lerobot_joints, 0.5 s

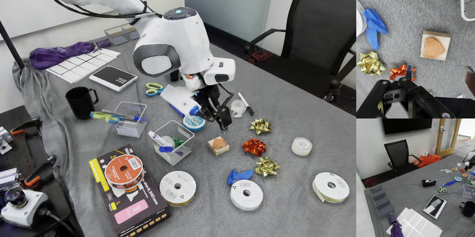R joints -8 42 -20 -102 22 156 -39, 638 -343 99, 22 -17 -96, 9 98 -16, 72. Camera 260 -722 613, 40 62 -67, 81 -58 -5
{"j1.pos": -8.3, "j2.pos": 41.6, "j3.pos": -20.3, "j4.pos": -101.8, "j5.pos": 22.0, "j6.pos": 156.4, "j7.pos": -38.6, "grip.pos": 82}

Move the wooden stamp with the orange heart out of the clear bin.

{"j1.pos": -8.6, "j2.pos": 41.6, "j3.pos": -20.2, "j4.pos": -101.7, "j5.pos": 22.1, "j6.pos": 156.6, "j7.pos": -38.7, "grip.pos": 82}
